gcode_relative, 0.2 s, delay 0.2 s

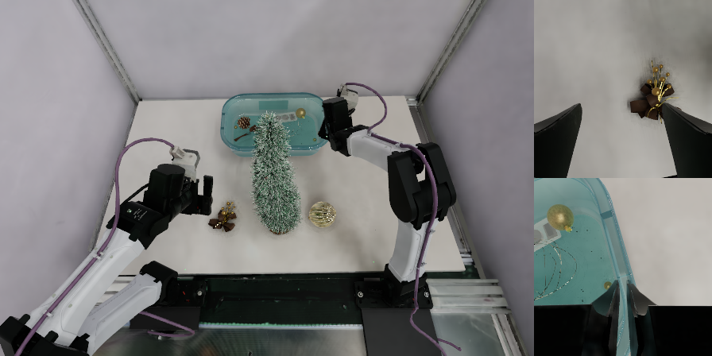R 511 -169 103, 82 -9 -56, -23 -95 -19, 8. L 231 231 154, 73 -13 -67, -17 -99 0, 83. Camera -125 11 855, 51 3 -86, 1 -100 -3

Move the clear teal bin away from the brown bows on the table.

T1 G91 G1 X-2.4 Y-26.2 Z-0.6 A0.2 B-0.1 C-0.5 S0.0
T2 G91 G1 X0.0 Y0.0 Z0.0 A0.0 B0.0 C0.0 S84.1
